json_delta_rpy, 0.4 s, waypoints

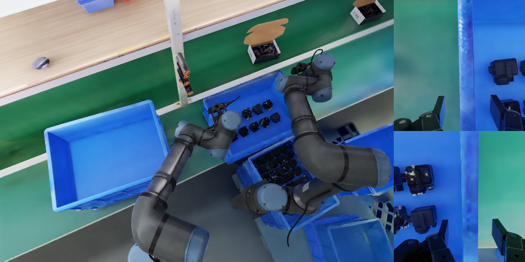R 409 -691 166, 0 0 -100, 0 -100 0, 53. L 411 -228 169, 27 0 -96, 1 -100 1, 53. Camera 91 20 1270, 29 -12 -95, -39 -92 0

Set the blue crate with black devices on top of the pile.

{"right": {"position": {"x": 0.0, "y": 1.1, "z": -18.2}, "rotation": {"roll": 0.0, "pitch": 0.2, "yaw": 0.1}, "grip": 0.61}, "left": {"position": {"x": -0.4, "y": 0.2, "z": -19.7}, "rotation": {"roll": 0.0, "pitch": 0.2, "yaw": 0.0}}}
